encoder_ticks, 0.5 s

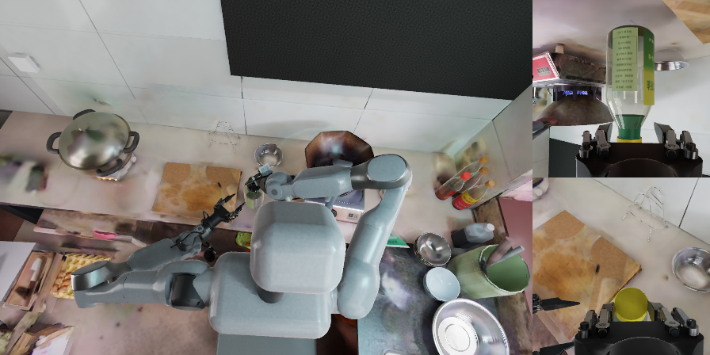R joints 51 68 -93 112 137 -13 38, 476 88 237, 44 37 -82, 64 -77 0, 47. L joints 64 -17 19 -114 137 26 8, 411 152 187, 76 -63 -17, 64 77 0, 61. Camera -96 8 1368, 47 2 -88, 5 -100 0
2624,2823,991,3326,3610,1895,2485,47,2782,1859,2259,748,3610,2341,2134,61

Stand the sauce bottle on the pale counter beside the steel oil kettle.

2662,2811,1016,3343,3661,1901,2524,2,2782,1859,2258,748,3610,2341,2134,62
